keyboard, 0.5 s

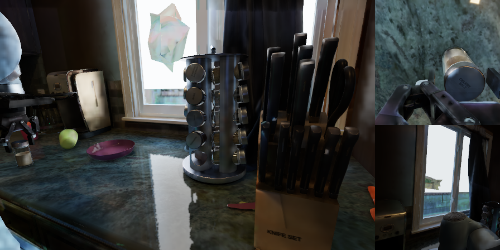R -600 207 612, 0 100 0, -27 0 -96, 69. Camera 278, -1 24 97, 100 4 0

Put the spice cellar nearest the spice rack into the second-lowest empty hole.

> x40
